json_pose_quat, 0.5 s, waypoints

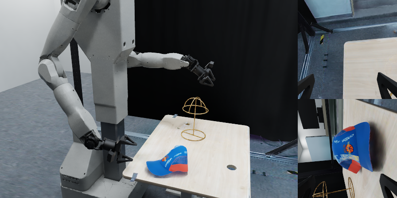R 312 -365 100, 95 22 -22, -22 -5 -97, 89. L 596 302 310, 79 10 -60, 1 -99 -16, 89. Base. Camera 781 -1373 785, -33 88 -34, 94 35 0
{"right": {"position": [0.312, -0.365, 0.100], "rotation": [0.487, -0.612, 0.488, -0.388], "gripper": 0.089}, "left": {"position": [0.596, 0.302, 0.310], "rotation": [0.074, -0.894, 0.032, -0.441], "gripper": 0.089}, "base": [0.000, 0.000, 0.000]}

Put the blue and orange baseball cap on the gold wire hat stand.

{"right": {"rotation": [0.487, -0.612, 0.488, -0.387]}, "base": [0.025, 0.002, 0.000]}
